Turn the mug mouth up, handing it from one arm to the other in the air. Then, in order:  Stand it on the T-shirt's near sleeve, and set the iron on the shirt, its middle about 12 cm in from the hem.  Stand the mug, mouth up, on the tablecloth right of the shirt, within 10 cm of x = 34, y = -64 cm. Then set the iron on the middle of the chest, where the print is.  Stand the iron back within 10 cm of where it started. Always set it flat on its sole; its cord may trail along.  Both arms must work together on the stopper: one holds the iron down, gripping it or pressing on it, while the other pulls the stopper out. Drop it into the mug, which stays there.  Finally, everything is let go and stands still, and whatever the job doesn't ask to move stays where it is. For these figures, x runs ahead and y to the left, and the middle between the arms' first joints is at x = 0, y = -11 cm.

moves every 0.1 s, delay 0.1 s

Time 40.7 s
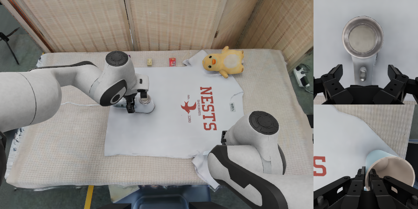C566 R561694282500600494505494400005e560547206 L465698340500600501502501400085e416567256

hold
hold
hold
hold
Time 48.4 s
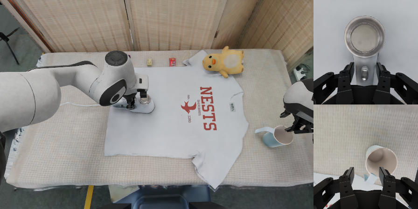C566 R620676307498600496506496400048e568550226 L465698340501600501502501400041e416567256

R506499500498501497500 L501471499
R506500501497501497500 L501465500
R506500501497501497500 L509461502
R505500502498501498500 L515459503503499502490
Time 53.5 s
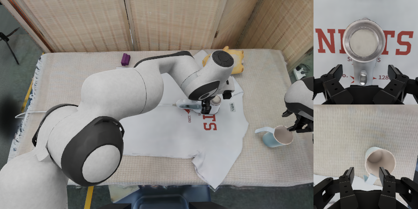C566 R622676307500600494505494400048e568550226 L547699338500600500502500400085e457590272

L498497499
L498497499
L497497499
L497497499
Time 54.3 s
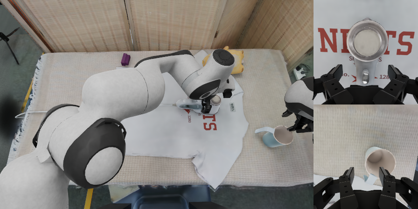C566 R622676307500600494505494400048e568550226 L547698338500600500502500400085e458590271

L498501498
L499501499
hold
hold
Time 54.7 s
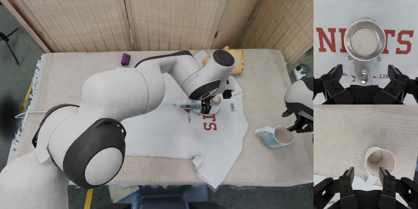C566 R622676307500600494505494400048e568550226 L546699337500600500501500400085e458589271

hold
L500500500500500499460
L500500500500500499460
L500500500500500499460
L500500501500500499460
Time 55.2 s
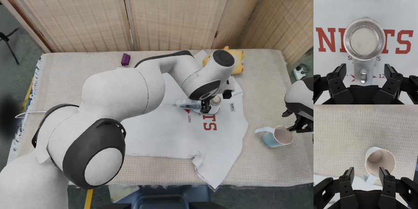C566 R622676307500600494505494400048e568550226 L546699337500600500501500400067e458589271

L500500501500500499460
L500500501500500499460
L501501500500500499460
L501501500500500499460
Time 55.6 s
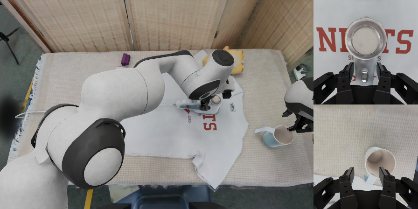C566 R622676307500600494505494400048e568550226 L546698338500600500501500400043e457589271

L501501500500500499460
hold
hold
hold
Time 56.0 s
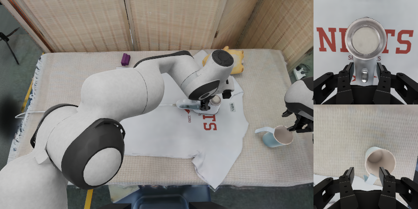C566 R622676307500600494505494400048e568550226 L546698338500600500501500400043e457589271

hold
L500486500
L500471500
L499464500
L489459500
L479458498
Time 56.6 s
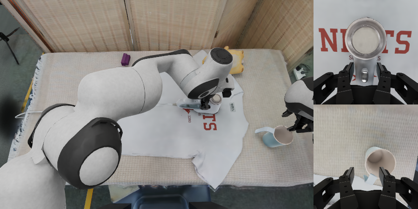C566 R622676307500600494505494400048e568550226 L546695338503600500501500400043e455587270

L465466497
L454475495
L448482495
L447486495
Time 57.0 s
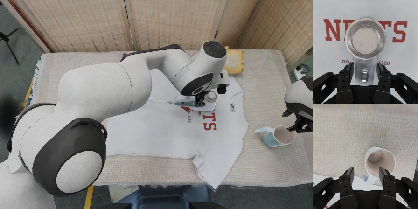C566 R622676307500600494505494400048e568550226 L537689338502600499501499400043e450581268

L449487495e477467477
L451486495e479467475
L452485495
L452484496503500502490
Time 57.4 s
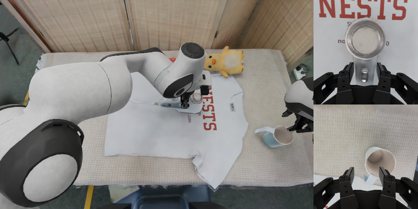C566 R622676307500600494505494400048e568550226 L522690336502600498501498400043e442575265

L451483497503500502490
L452483498503500501490
L452483499503500501490
L453483499503500501490
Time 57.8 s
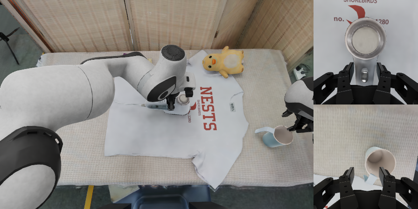C566 R622676307500600494505494400048e568550226 L505690335501600498502498400043e436568259

R486500502 L454483498503500501490
R472500504 L456483498503501500490
R459499506 L456483498503501500490
R451498506 L456483499503501500490
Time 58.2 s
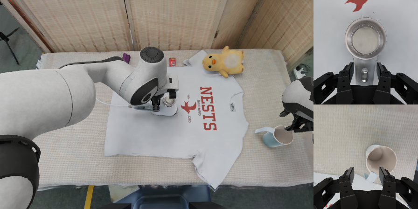C566 R618676307499600494506494400048e567550225 L492690333501600498502498400043e431564254

R449496506 L456484500503501501490
R449496504501502498500 L457484500503501501490
R451495503501502498500 L457484501503501501490
R453496503501502497500 L458483501503501501490
